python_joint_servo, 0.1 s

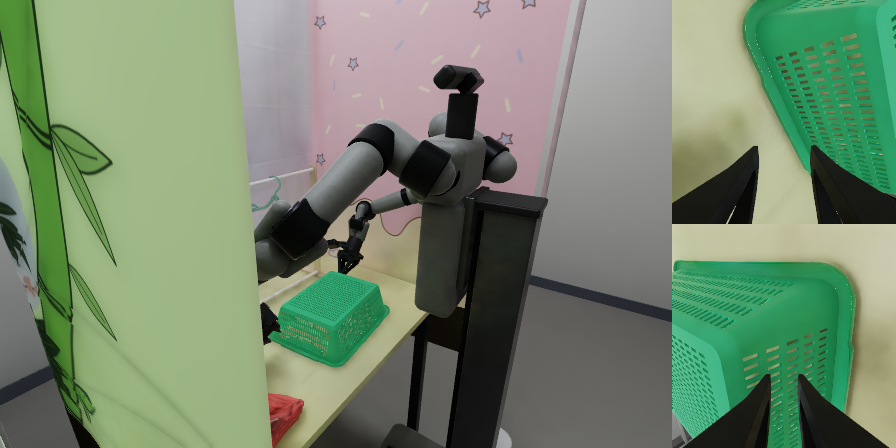R joints -25 41 -39 -77 82 60 -11, 399 -138 88, 0 66 -75, 3 -75 -66, 17. L joints -26 64 -52 -86 62 37 -41, 342 259 87, 5 -66 -75, -33 -72 61, 33. Camera -285 817 703, 56 -75 -34, -80 -60 0
right.servo_j([-0.432, 0.715, -0.689, -1.347, 1.428, 1.044, -0.199])
right.gripper.move(0.017)
left.servo_j([-0.462, 1.114, -0.904, -1.494, 1.089, 0.640, -0.714])
left.gripper.move(0.033)

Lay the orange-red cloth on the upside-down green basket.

right.servo_j([-0.432, 0.729, -0.688, -1.338, 1.422, 1.047, -0.196])
right.gripper.move(0.018)
left.servo_j([-0.497, 1.152, -0.937, -1.503, 0.810, 0.538, -0.882])
left.gripper.move(0.044)
